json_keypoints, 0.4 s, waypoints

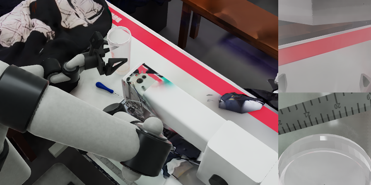R 266 -123 21, -1 -1 -100, 26 96 -1, 84. L 504 68 100, 90 -40 -16, -40 -92 0, 69. Camera -10 -506 1034, 39 37 -84, 67 -74 -1
{"right": {"points": [266.8, -122.4, 141.0, 251.9, -173.8, 21.6, 279.4, -73.2, 20.4]}, "left": {"points": [395.5, 115.3, 119.0, 486.1, 26.8, 99.9, 521.9, 108.6, 99.5]}}

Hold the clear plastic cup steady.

{"right": {"points": [268.3, -120.8, 129.5, 255.5, -169.6, 9.5, 281.5, -72.2, 9.4]}, "left": {"points": [395.5, 117.0, 118.2, 487.0, 29.9, 99.2, 521.6, 109.9, 99.0]}}
